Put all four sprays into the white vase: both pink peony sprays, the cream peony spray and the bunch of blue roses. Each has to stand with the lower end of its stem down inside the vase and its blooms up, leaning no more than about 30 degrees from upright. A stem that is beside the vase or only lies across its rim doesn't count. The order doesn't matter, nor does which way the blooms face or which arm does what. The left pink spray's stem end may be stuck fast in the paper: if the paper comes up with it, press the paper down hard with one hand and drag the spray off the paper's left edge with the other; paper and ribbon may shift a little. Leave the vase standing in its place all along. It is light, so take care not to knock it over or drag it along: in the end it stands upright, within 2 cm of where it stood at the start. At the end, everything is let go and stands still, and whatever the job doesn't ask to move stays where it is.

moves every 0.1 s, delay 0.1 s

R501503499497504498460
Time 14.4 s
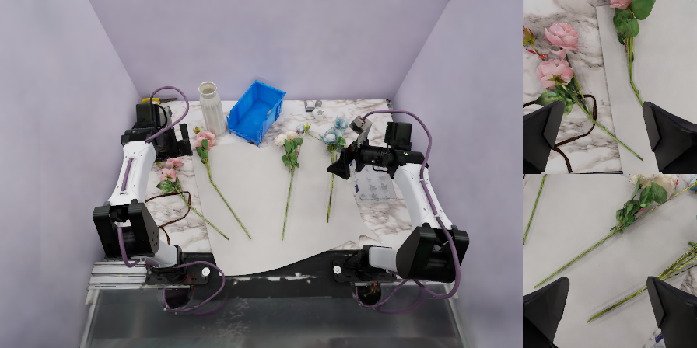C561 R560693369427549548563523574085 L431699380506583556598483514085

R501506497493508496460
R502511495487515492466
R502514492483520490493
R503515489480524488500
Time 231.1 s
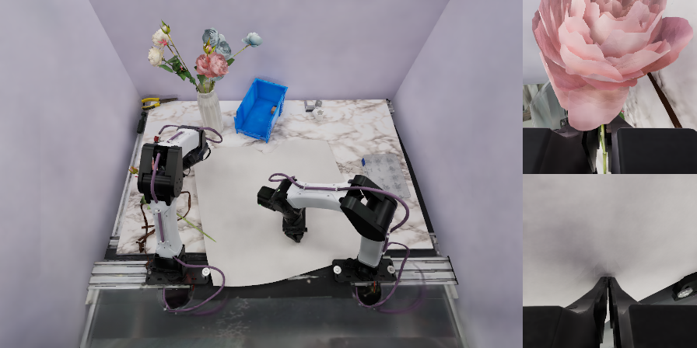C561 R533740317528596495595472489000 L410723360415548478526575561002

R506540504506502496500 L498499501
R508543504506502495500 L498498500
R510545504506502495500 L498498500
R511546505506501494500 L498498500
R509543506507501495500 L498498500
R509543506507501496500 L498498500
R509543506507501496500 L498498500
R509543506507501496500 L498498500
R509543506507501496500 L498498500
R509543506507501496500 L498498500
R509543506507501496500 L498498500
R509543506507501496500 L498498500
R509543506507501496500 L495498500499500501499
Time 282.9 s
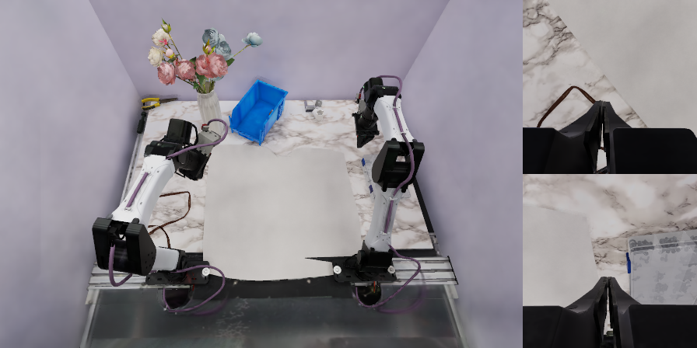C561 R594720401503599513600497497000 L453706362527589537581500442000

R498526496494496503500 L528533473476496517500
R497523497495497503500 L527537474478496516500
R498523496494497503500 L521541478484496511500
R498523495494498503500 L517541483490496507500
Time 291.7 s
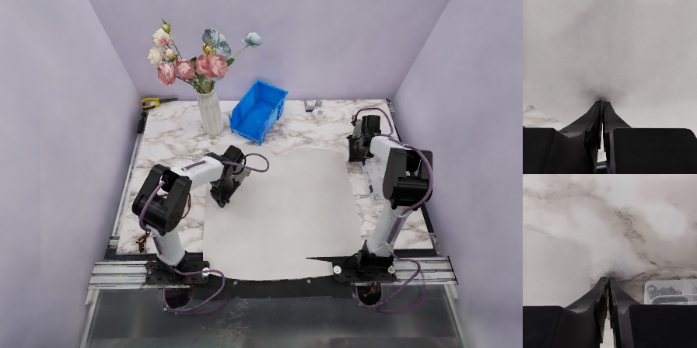C561 R593742401498587549600501502000 L466741351504600506583500444000

L500508501
L501508501
L501507500
L501507501
L500507501
L500506501
R500500499 L500505501
R499500499 L500505500
R500500498 L501504500
L500504500
L500503500
L500502500
L500501500
hold
R500500498 L500500500
R500500498 L500499500
R500499498 L500498500
R499500498 L500497500
L500496500
L500495500
L500495500
R500502499 L500494500
R500502499 L500493500
R500503500 L500493500
R500503500 L500492500
R497503500 L500492499
R494504500 L500492499
R491504500 L499492499
R490504500 L500492500
R489505504499499500500 L500492500
R488505507499497500500 L500493501
R486504512499496500500 L501495503
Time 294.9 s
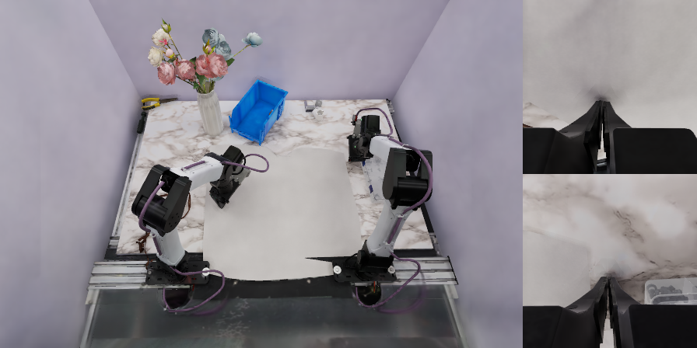C561 R593742401500587549600500500000 L466740350503600505583500444000

R484503516500494501500 L502498503
R482502519500493501500 L502500503
R482501520500493501500 L501502503
R482502522500492501500 L502503503
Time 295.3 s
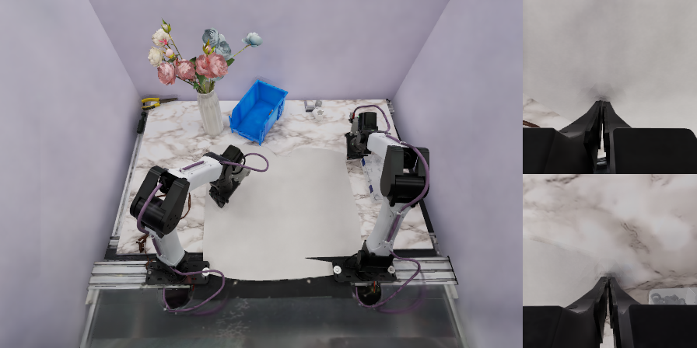C561 R591742404499588548600500502000 L466739350504600506583500444000

R481504524501492501500 L502503503
R481503524501491501500 L502504503
R481502523501491500500 L502505503
R476501524501489500500 L502505503
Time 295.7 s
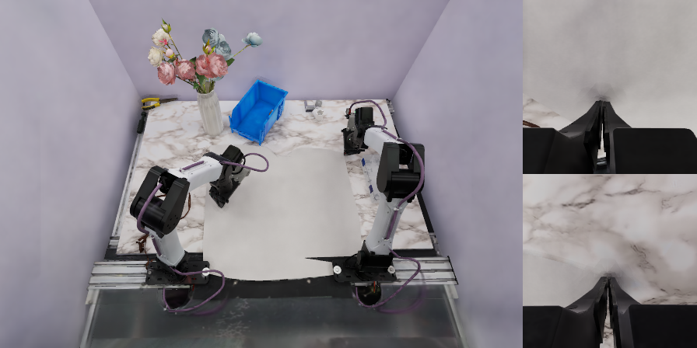C561 R589742408497588548600501505000 L466739350504600506583500444000

R475501529501488500500 L502506503
R476501525501489500500 L502507503
R473499523501487501500 L502507503
R472499527500487500500 L502508503
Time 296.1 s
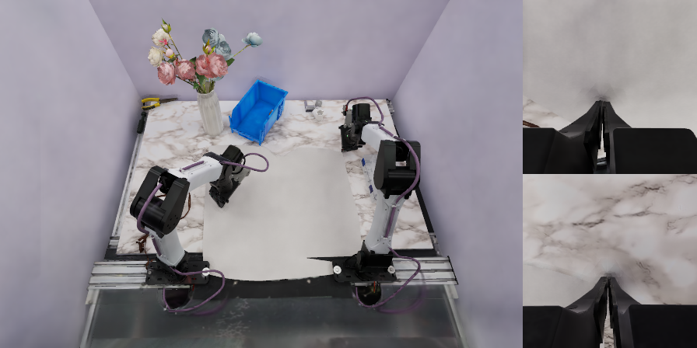C561 R586742415495588547600501509000 L466740350504600507583500444000

R475501524501488501500 L501508503
R478502520501490500500 L501509502
R480502520501490500500 L501510502
R483504516501492500500 L501510502
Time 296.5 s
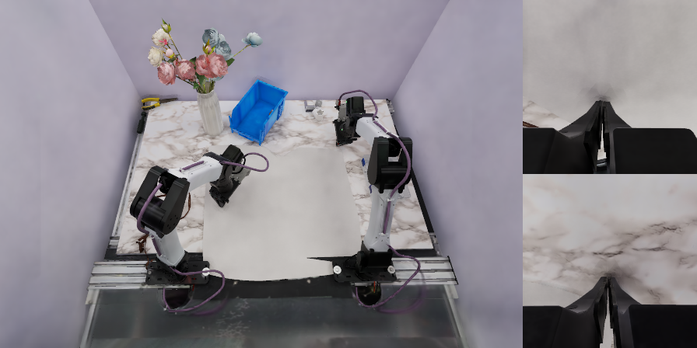C561 R582742420492588547599501515000 L466740351504600507583500444000

R478503517501490500500 L500511501
R478502519501490500500 L500511500
R481502514501491500500 L500512500
R485501507501493500500 L500512499
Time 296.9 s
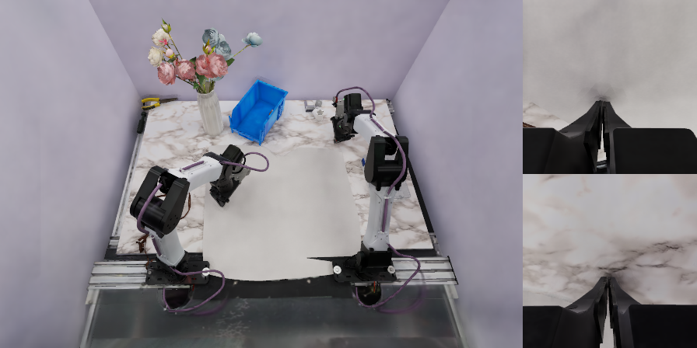C561 R580742425491588547598501518000 L467740351505600508583500444000

R485501508501493501500 L500513499
R484501510501493501500 L499514499
R484501510502493501500 L499514498
R484501509502493501500 L499515498
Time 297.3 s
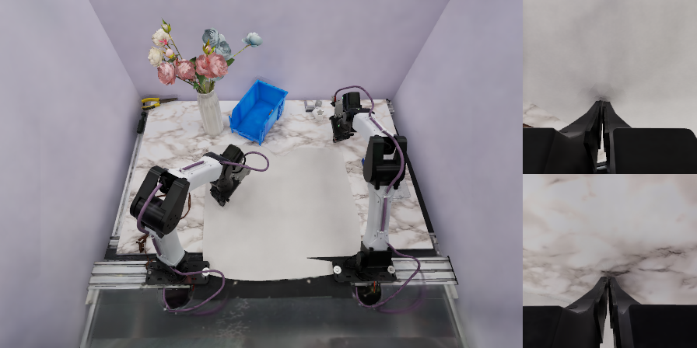C561 R580742426490588546598501520000 L467740352505599509583501444000

R486502507502494500500 L499515497
R486502507502494500500 L498516497
R487503507502495501500 L498516496
R500500500500500500500 L498516496
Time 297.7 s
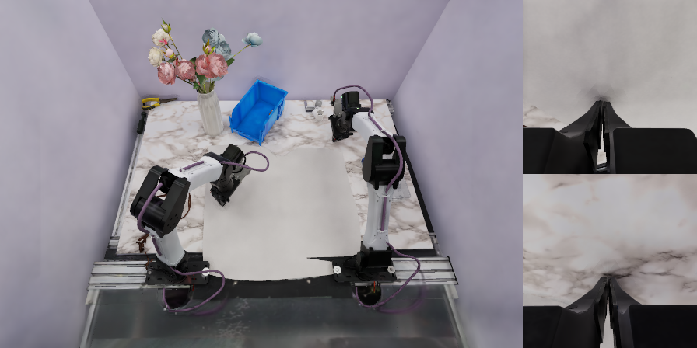C561 R579742426490588545598501520000 L467740352506599509583501444000

L498516496
L498516496
L498516496
L498516495
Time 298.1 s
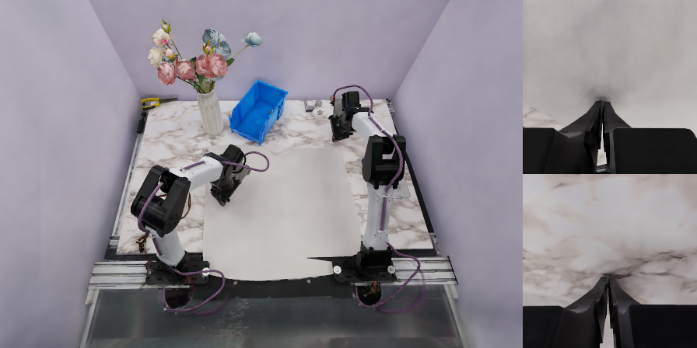C561 R579742426490588545598501520000 L467741352506599509583501444000

L498516495
L497516495
L498516495
L498517496
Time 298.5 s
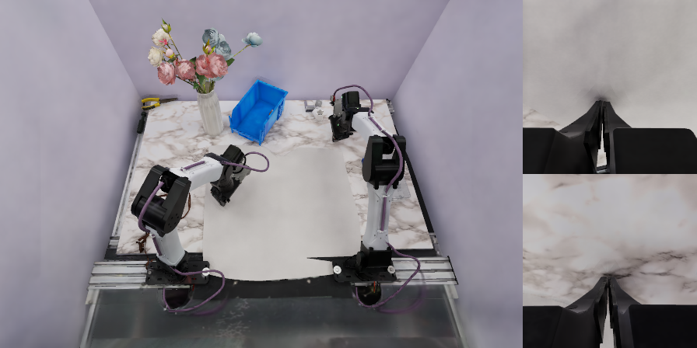C561 R579742426490588545598501520000 L467741352506599509583501444000

L498517496
L498517495
L498517495
L498517496
L498517495
L498517496
R504491497 L498515496
R509482493 L498514495
R514480483500503500500 L498513495
R518479472500505500500 L497512495
R523480464501507499500 L497511495
R524480466503509499500 L497510495
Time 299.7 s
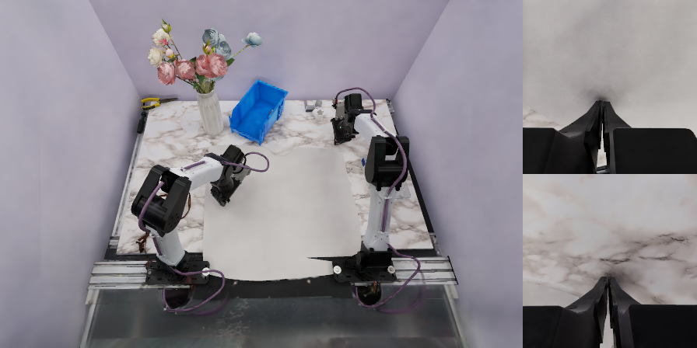C561 R582742417490591541598503517000 L467741353506599509583501444000

R523479472506510499500 L497509495
R522479477507510498500 L497507495
R523480475507510498500 L497508495
R524480477507510497500 L497508495
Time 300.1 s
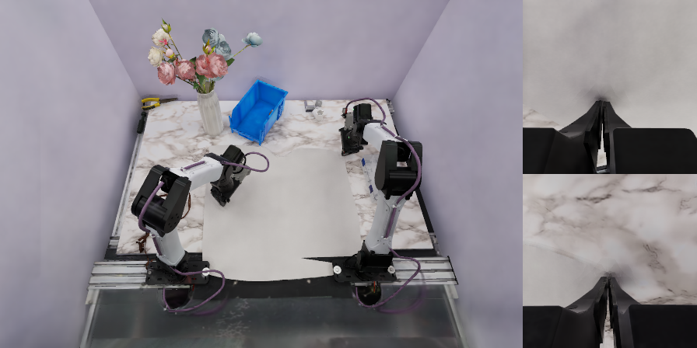C561 R588741405493591540600504508000 L467741352506599509583501444000

R523480481508510497500 L497508495
R521478487509509497500 L497508495
R515478498510506497500 L497508495
R510478507510504497500 L497508495
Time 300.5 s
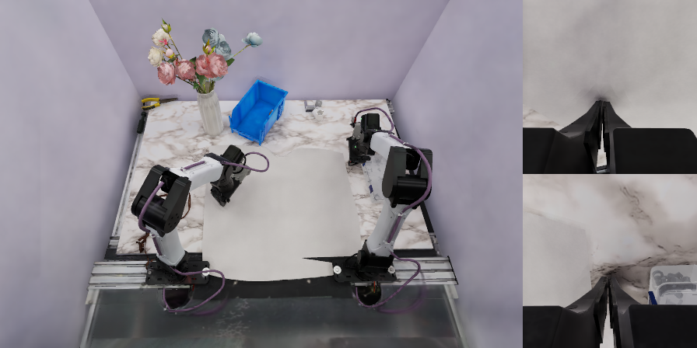C561 R593742394497592538600503500000 L467741352506599509583501444000

R507477514511502497500 L498507495
R505477516511501497500 L497507495
R505477516511501497500 L497506495
R505477516510501497500 L497505495
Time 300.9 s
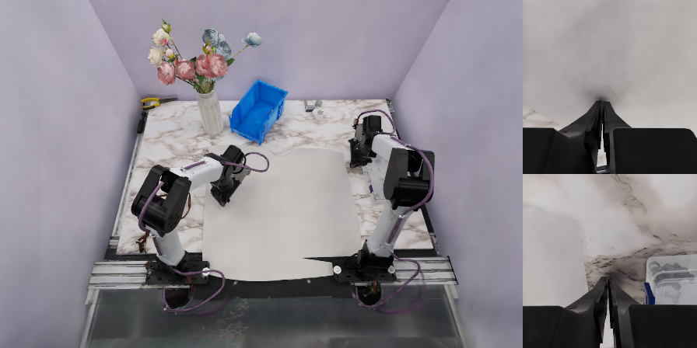C561 R593742394498592539600503499000 L467741352506599509583501444000

R505478515510501498500 L497504495
R503482512508501498500 L497503495
R502490508505500499500 L497503495
R501498503 L497502495
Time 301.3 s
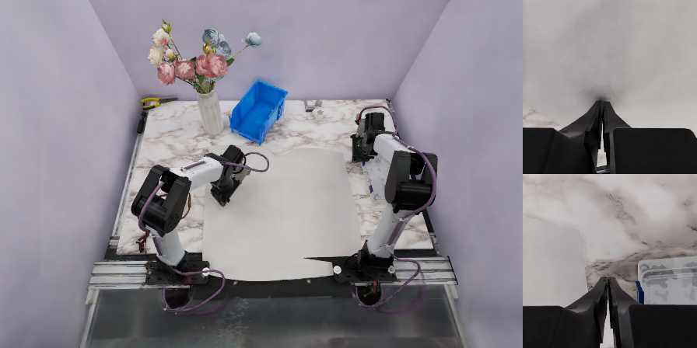C561 R594736398501588547600500498000 L467741352506599509583501444000

R500503500 L497501495
R500504498 L497500495
R500504498 L497499495
R500504498 L497498495
R500504498 L497497495
R500504499 L497496495
R499504498 L497495495
R499504499 L497494495
R499504499 L497493496
R499504499 L497492495
R499503499 L497492495
R499503499 L497491495
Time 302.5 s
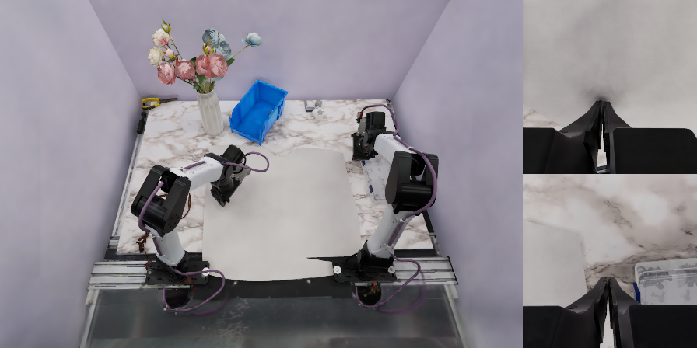C561 R595736398501588548600500498000 L467741352506599509583501444000

L497491496
L498491496
L499492498
L501493501
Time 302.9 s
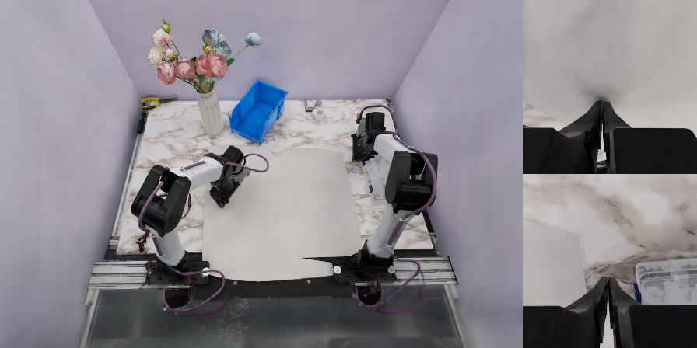C561 R595736398501588547600500498000 L466741350504600506583500444000

L501493503
L502494505
L503495505
L503495506503500499500
